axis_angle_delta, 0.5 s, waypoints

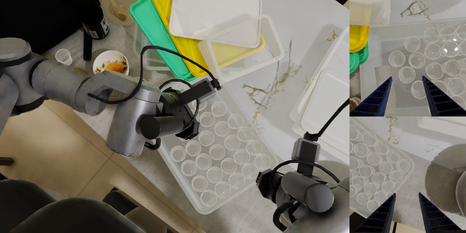R 317 -204 150, 25 7 -97, 26 -96 0, 46. L 356 49 97, 45 -23 -86, -45 -89 0, 59. Camera 186 -15 821, 19 13 -97, 57 -82 0

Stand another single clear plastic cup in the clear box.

right position: 0.0 0.0 0.0; rotation: 0.14 0.03 0.99 0.1; gripper: 4.7
left position: -5.2 17.9 -1.0; rotation: 0.24 0.97 0.01 11.7; gripper: 6.0
